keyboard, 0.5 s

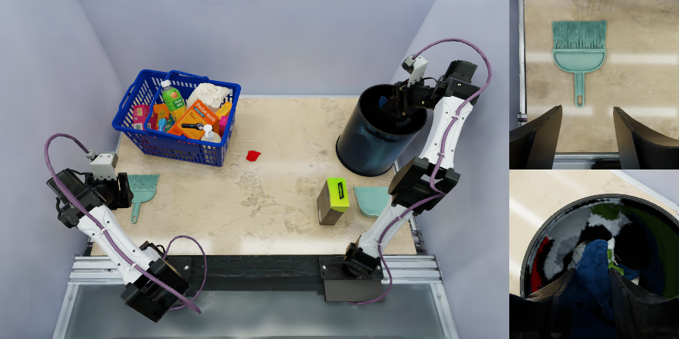R 431 685 617, -47 57 68, 83 1 56, 37. L -398 786 348, -1 71 71, 100 0 1, 55. Camera 978, 1 88 48, 100 -1 0

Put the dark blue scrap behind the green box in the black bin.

R> x1 L> x1
